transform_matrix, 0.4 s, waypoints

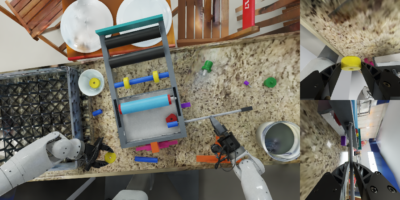R 399 -360 94, 81 56 -19, 20 4 98, 10. L 210 99 85, -35 -54 -76, 92 -37 -15, 52. Camera 476 -204 1101, 0 12 -99, 1 -99 -12
right matrix: -0.555 0.202 0.807 0.399 0.828 0.040 0.560 -0.360 0.081 0.978 -0.190 0.094; gripper: 0.010
left matrix: 0.199 0.917 -0.347 0.210 0.754 -0.369 -0.544 0.099 -0.626 -0.153 -0.764 0.085; gripper: 0.052

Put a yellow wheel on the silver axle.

right matrix: -0.555 0.202 0.807 0.399 0.828 0.039 0.560 -0.360 0.081 0.979 -0.188 0.094; gripper: 0.000
left matrix: -0.264 0.951 -0.161 0.221 0.838 0.144 -0.526 0.084 -0.477 -0.274 -0.835 0.131; gripper: 0.011
